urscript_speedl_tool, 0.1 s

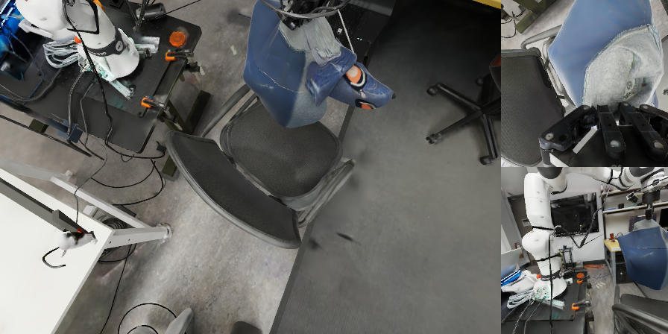R 111 539 443, 2 100 1, 85 -2 52, 14. Camera 930, -1 98 20, 100 1 0

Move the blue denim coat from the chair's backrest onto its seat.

speedl(in_tool([0.046, 0.131, 0.265, 0.00, -0.02, -0.07]), a=5)
rq_move(254)
